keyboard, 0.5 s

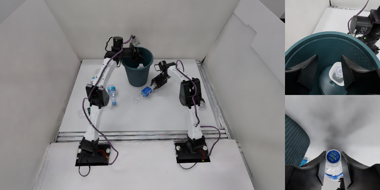R 93 810 569, -29 95 12, 63 29 -72, 29. L -1 592 679, 92 22 33, 32 8 -94, 52. Camera 854, 0 86 52, 100 -1 0

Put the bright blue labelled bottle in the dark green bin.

R> d29 r100 w24 i24 q16 l5 x7 L> a134 r24 w20 k6 q19 j2
